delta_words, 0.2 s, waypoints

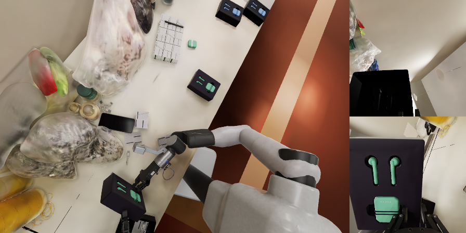R -41 653 -234, -68 8 -72, -19 94 29, 24. L -66 550 -271, -2 -30 95, 19 -94 -29, 23. Camera 782, 20 97 12, 98 -20 0

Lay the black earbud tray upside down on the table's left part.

R down 1 near 1 tipaway 0 close 24 L right 0 tipleft 1 close 23
